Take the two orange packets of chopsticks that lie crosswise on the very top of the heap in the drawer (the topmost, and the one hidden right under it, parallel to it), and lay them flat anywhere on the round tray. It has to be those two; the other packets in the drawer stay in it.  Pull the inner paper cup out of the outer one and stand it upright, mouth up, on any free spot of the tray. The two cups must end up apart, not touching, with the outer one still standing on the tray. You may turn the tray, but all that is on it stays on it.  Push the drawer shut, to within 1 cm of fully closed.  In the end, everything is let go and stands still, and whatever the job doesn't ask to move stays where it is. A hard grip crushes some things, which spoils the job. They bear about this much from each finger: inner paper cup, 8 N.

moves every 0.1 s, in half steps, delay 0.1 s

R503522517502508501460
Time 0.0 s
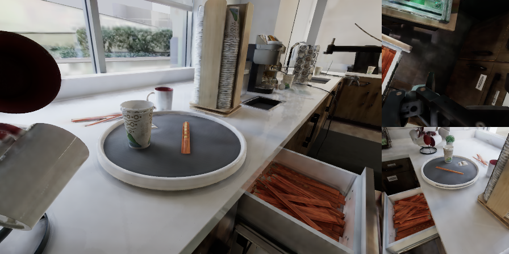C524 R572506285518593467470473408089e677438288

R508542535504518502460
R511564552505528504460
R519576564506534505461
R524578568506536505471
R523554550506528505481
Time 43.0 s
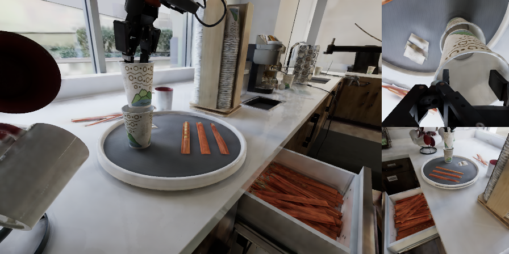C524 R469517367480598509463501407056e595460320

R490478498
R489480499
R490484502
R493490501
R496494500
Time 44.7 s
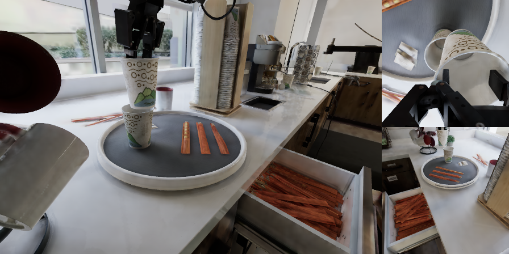C524 R475514355481598507466500406056e602452315

R582536441501506503500
R575560451500506504500
R562556465500506504500
R548572476501506503500
R537578486500506504500
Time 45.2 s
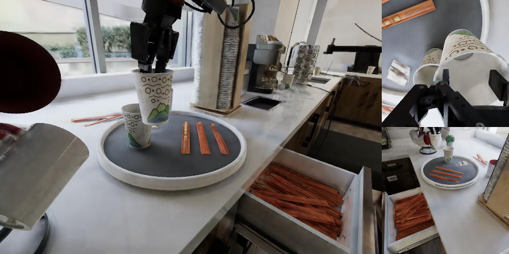C524 R484521346481598507466500406056e611445310

R528560491500506504500
R525564494500506504500
R521562497500506504500
R519558498500506504500
R515558500501506503500
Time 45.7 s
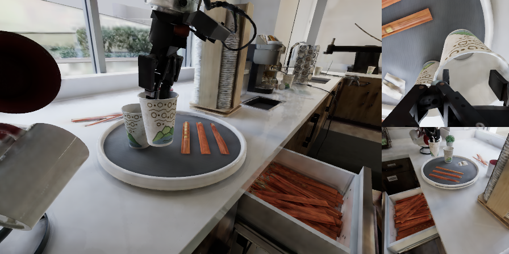C524 R486533345481598507467500406056e612444310

R513552501503506503500
R512546503503506503500
R511538505503506503500
R511532505503506503500
R511522505503506503500
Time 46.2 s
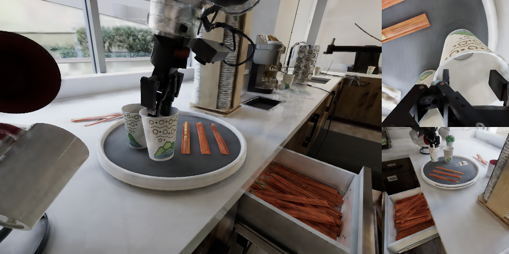C524 R486541344481598506466500406056e610445311

R511520505503506503500
R513520506503506503500
R513522506503506503500
R513522506503506503500
R512518508503506503500
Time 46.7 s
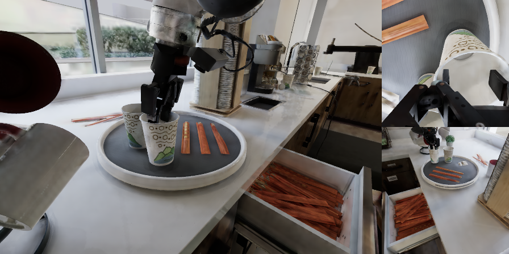C524 R486544344481598506466499406056e609446311

R510512507503506503500
R510508507503506503500
R510506507503506503500
R510506507503504503500
R512506508503504503500
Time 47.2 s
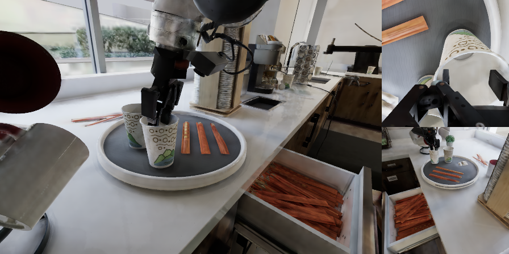C524 R486546344481598506466499406056e609446311

R513504506503504503480
R512502503504504502480
R511496501502502501482
R510492498502500501492
R508490497
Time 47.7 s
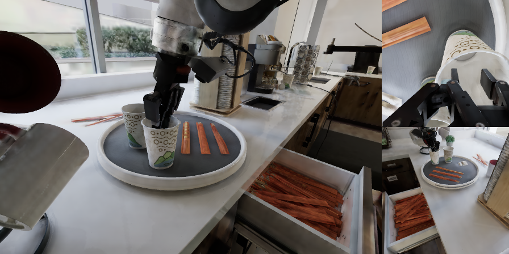C524 R487548345480598508464500407035e609446311

R500500500
R500500500
R497504501
R497504501
R496504500
R496504500
R496476500
R496448500
R522438490498502495500
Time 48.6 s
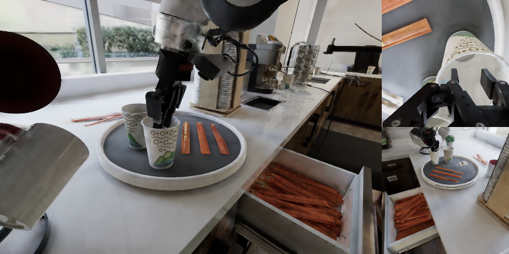C524 R488546345479597508464500407036e611445310

R550436481497506488500
R552452478495506487500
R566484471496506485464
R576512465495506482464
R589534460494508480466
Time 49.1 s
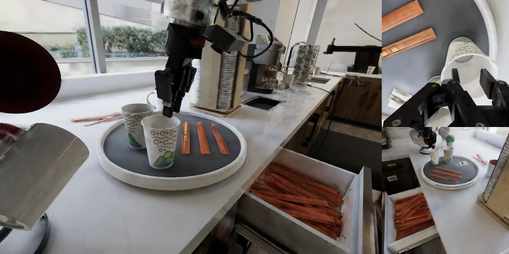C524 R495536343483598509461502408029e617441308

R573530466494506484477
R576528465496506485486
R580526464497506483500
R589528460496508480500
R573520466496506485500
